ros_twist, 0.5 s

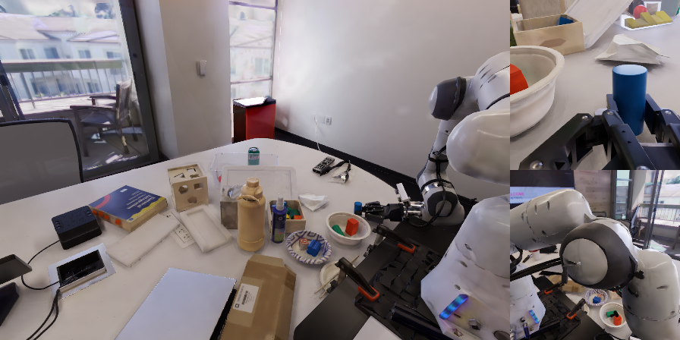R 369 -341 31, 84 49 -21, 49 -87 -8, 30. Camera 50 533 655, 65 -60 -47, -67 -74 2

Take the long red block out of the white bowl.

twist: {linear: {x: 0.000, y: 0.001, z: -0.005}, angular: {x: -0.01, y: 0.00, z: 0.00}}
gripper: {position: 0.000}
